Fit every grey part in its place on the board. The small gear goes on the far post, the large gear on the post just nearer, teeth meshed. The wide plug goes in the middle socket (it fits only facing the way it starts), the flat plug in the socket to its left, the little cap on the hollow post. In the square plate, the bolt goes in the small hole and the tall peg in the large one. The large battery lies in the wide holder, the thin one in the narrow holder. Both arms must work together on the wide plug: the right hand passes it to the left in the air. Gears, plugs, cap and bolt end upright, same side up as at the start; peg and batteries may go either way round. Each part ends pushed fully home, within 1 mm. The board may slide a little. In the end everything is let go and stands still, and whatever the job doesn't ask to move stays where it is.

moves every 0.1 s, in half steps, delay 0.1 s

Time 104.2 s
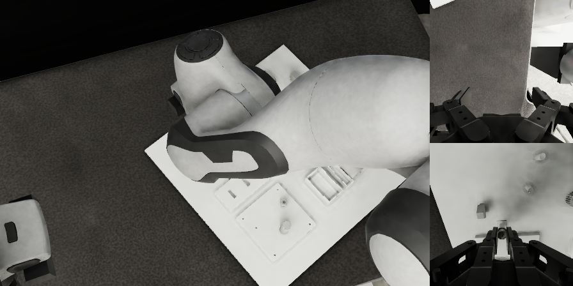C569 R505749336512598482581500559012e555610278 L436686273503600498532497405085e470599162

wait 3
R501506498
R501512498
R501518498
R500520500
R500520500
R499516502
R500514500
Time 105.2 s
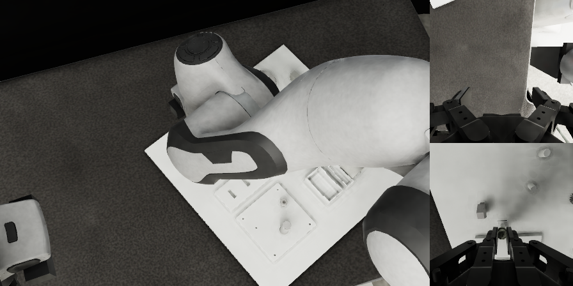C569 R505751335513597481581501559012e554610279 L436686273503600498532497405085e470599162

R502512499
R504514495
R507514492
R507516490506500502490
R510516486507500504490
R511518484512500508490
R511516483517498511490
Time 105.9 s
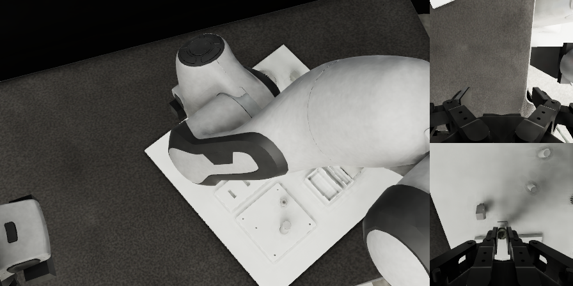C569 R505752335511598483581501558012e555610278 L436686273503600498532497405085e470599162

R509514484523498513490
R508514486525498516490
R507516490526498516490
R505516491526500516490
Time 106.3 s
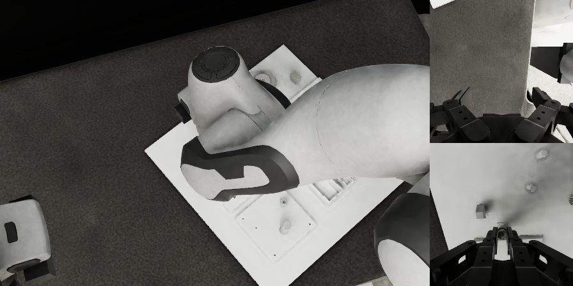C569 R505752335505600492581501559012e556608276 L436686273503600498532497405085e470599162

R504514493519500512490
R504514493515502506490
R504514493510502503490
R502514492508502502490
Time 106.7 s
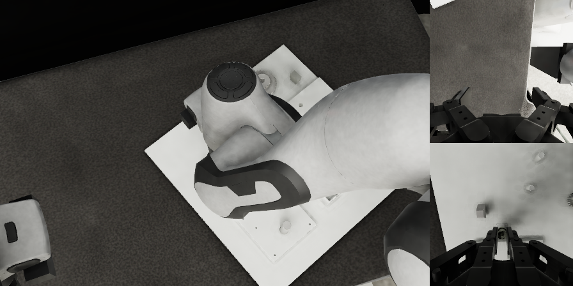C569 R505752335500600498580501559012e557606274 L436686273503600498532497405085e470599162

R502514492506502502490
R502514492
R502514492
R502514492
R501508496502500501527
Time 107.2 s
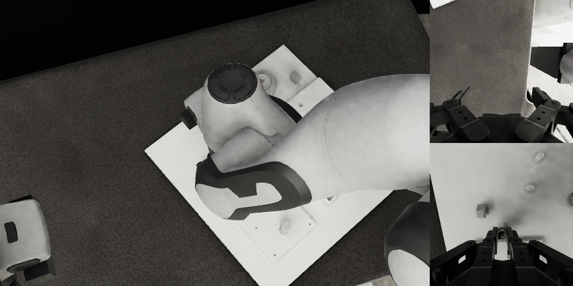C569 R505752335500600498580501559012e557606274 L436686273503600498532497405085e470599162

R501502498500500500527
R501500498500500500527
R501498498500500500518
R500480500500500500508
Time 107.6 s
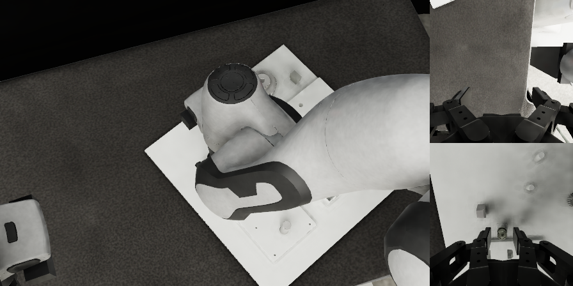C569 R505752335500600498580501559040e557606274 L436686273503600498532497405085e470599162

R500464500
R504448499
R509436498
R538442499
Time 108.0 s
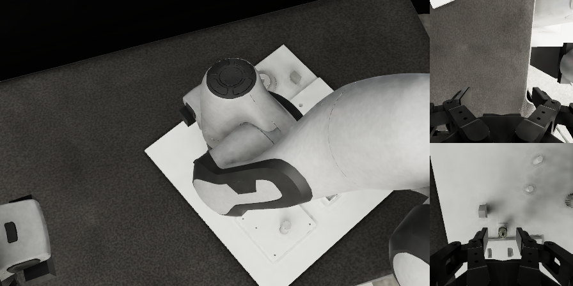C569 R505748335500600497581502559040e559605273 L436686273503600498532497405085e470599162

R564454496502498499500
R608470495502496499500
R639480487
R665484484502494501505
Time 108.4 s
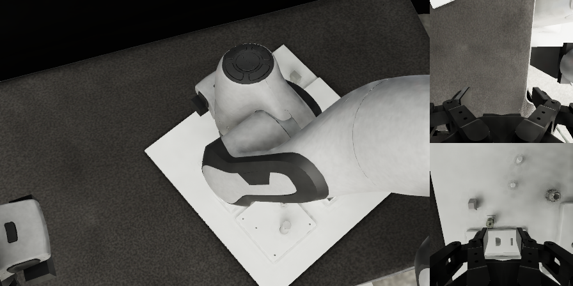C569 R515743337500600497580501560040e563601268 L436686273503600498532497405085e470599162

R675486485504494501505
R677486488508494502505
R673488487508494500500
R650490486508494500500
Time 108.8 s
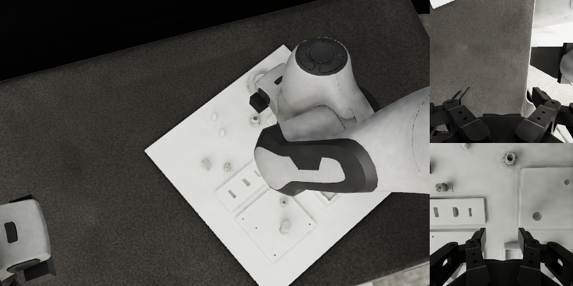C569 R542743338500600496578502563046e571598264 L436686273503600498532497405085e470599162

R629492486508496500500
R600494488508496500500
R579496488508496500500
R558500488508496500500
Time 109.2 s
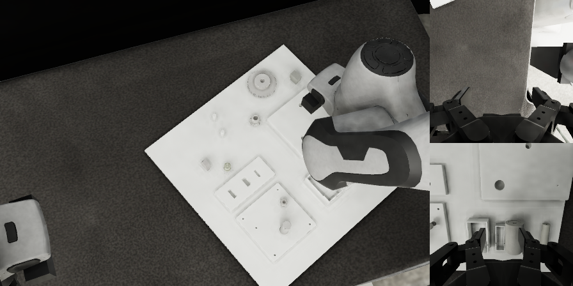C569 R560743338501600497577502564046e575597262 L436686273503600498532497405085e470599162

R545500488506498502500
R528504490506498502500
R517508491506500500500
R509508492506500500500
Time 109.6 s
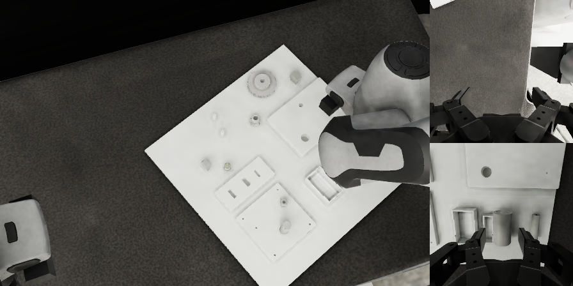C569 R565744337500600497576502565046e576597262 L436686273503600498532497405085e470599162

R505506491506500500500
R504504493
R504504495
R506504495
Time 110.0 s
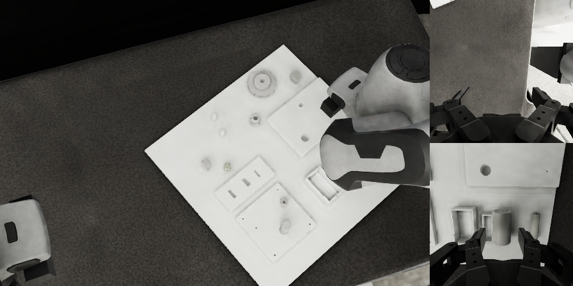C569 R565745337500600498576502565046e577597262 L436686273503600498532497405085e470599162

R506504495
R504502493
R504500495
hold
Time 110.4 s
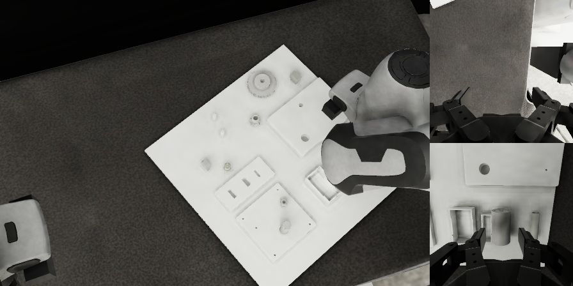C569 R566746336500600499577501564046e577597262 L436686273503600498532497405085e470599162

R500496500
R500496500
R500496500
R500496500
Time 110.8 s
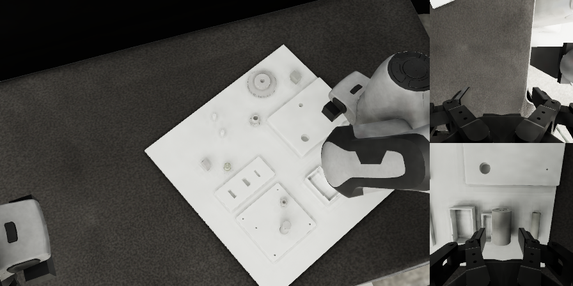C569 R565746336500600500576500565046e577597262 L436686273503600498532497405085e470599162

R500496500
hold
hold
hold
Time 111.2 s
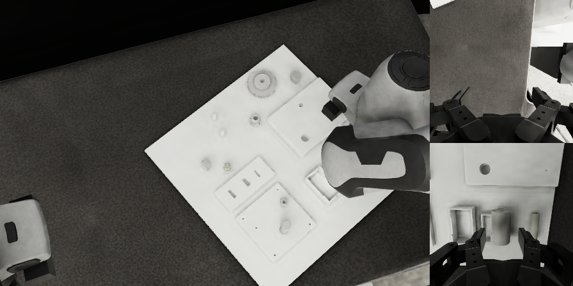C569 R565745336500600500576500565046e577596261 L436686273503600498532497405085e470599162

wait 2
R501514498
R499530496500504500500
R499540498
R498548501
R496548505
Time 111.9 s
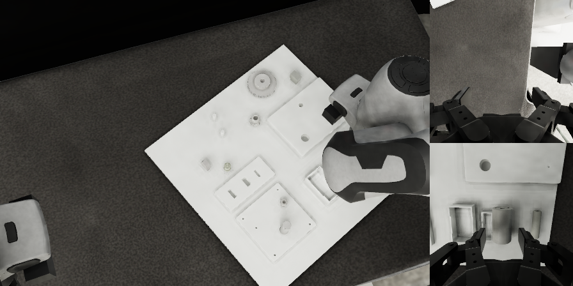C569 R566747335500600500576499565046e577597263 L436686273503600498532497405085e470599162

R496544507
R495534509
R495526511
R494518513
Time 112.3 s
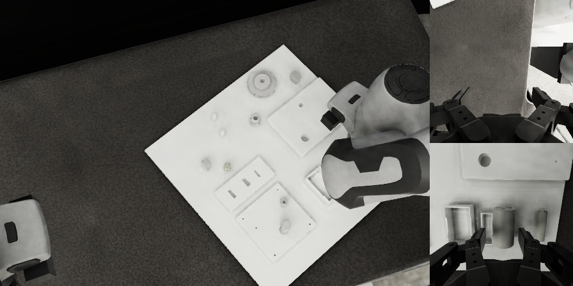C569 R566751334500600500576500565046e576598266 L436686273503600498532497405085e470599162

R496516513
R496514513
R496514513
R497514512
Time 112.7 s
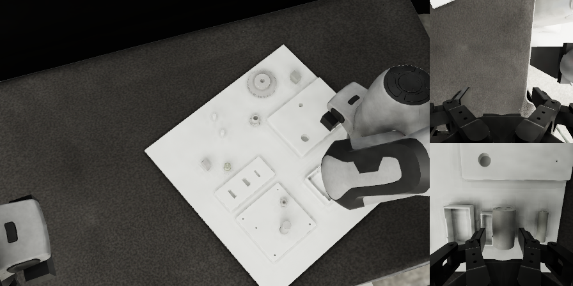C569 R566751334500600500577499564046e576599267 L436686273503600498532497405085e470599162

R497512512
R498508508
R498504506
hold
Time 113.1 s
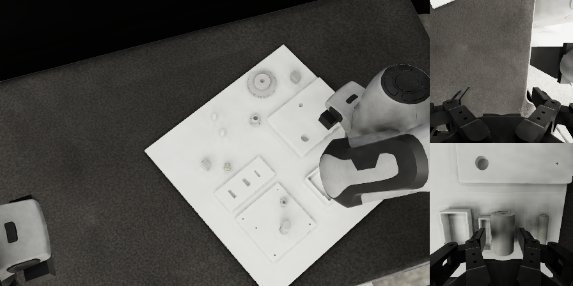C569 R565753336500600500577500564046e576600269 L436686273503600498532497405085e470599162

hold
R501496498
R501496498
R501496498
R501496498
R501496498
R501496498
R501496498
R501496498
R501496496
R501496498
R501496496
R501496496
R501498496
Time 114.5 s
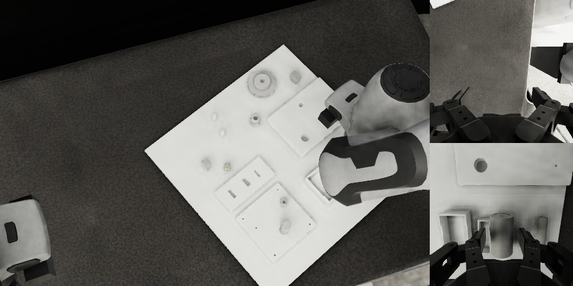C569 R565753336500600501577500564046e576600269 L436686273503600498532497405085e470599162

R501498496
R502500494
R502500494
R502500494498500499460
R501500496498500499460
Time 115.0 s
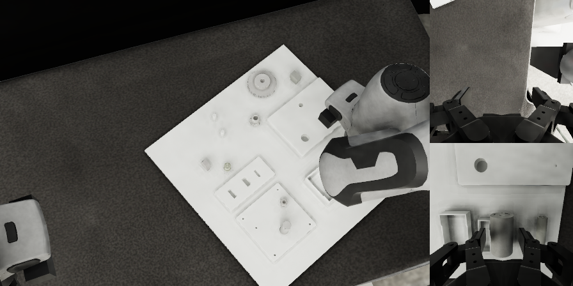C569 R565753336500600500577500564042e576600269 L436686273503600498532497405085e470599162

R501500498498500499460
R501500498498500499468
R500500500500500500469
R500500500500500500469
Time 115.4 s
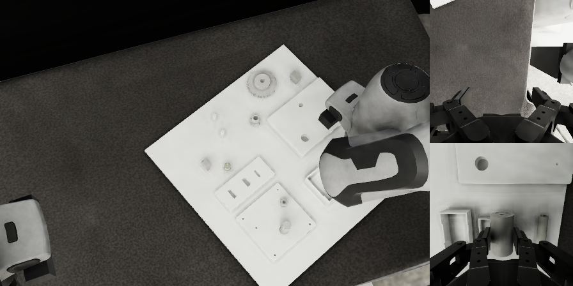C569 R565753336500600500577500564031e576600268 L436686273503600498532497405085e470599162

R500500500500500500469
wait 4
R500484500
R500466500
R481452486497500497490
R462444472493500496490
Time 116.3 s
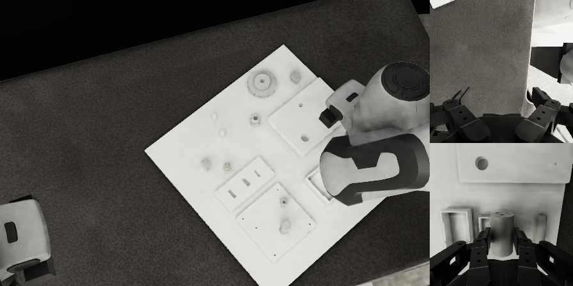C569 R566750335501600499577500564031e576598266 L436686273503600498532497405085e470599162

R444452456492500493490
R432466447490500491490
R440482449492500491490
R450494456492500493490
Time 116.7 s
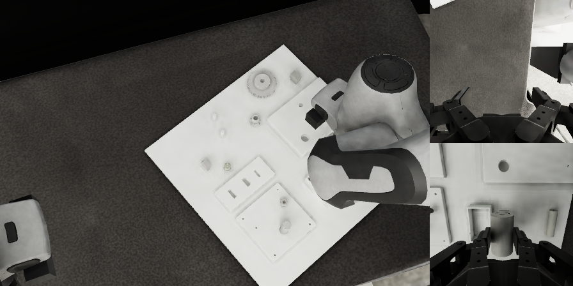C569 R557744329505600494577500564031e574596259 L436686273503600498532497405085e470599162

R467504469495502496490
R477508481497502497490
R486512490
R491514495
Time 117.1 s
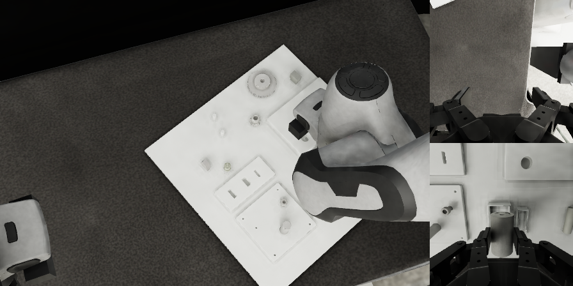C569 R553745325507599492577500563031e573595257 L436686273503600498532497405085e470599162

R492514498
R491512502
R491512502
R491512503
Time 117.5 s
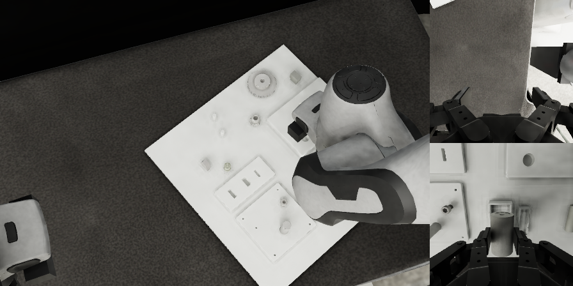C569 R553745324508599491578499563031e573595257 L436686273503600498532497405085e470599162

R491512503
R491512503
R491510503
R492508506
R495506509
R497504510
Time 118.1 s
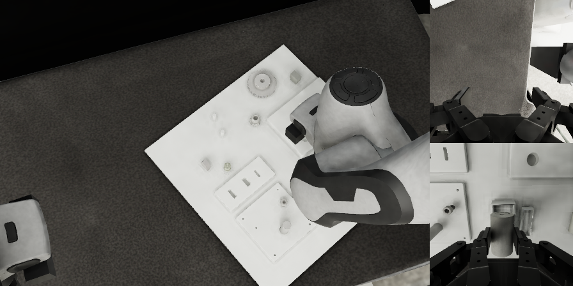C569 R552746324508599491577500563031e572596258 L436686273503600498532497405085e470599162

R500502508
R500500506
R501498504
hold
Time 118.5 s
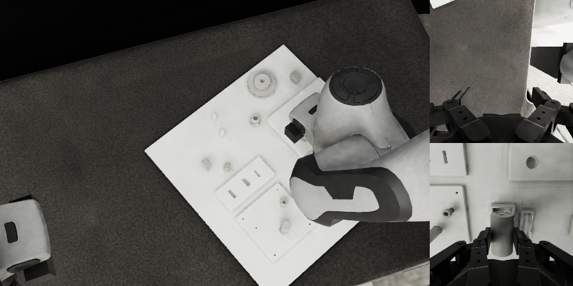C569 R552747325507599491578500563031e572596259 L436686273503600498532497405085e470599162

hold
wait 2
R501506496
R503512497
R503516497
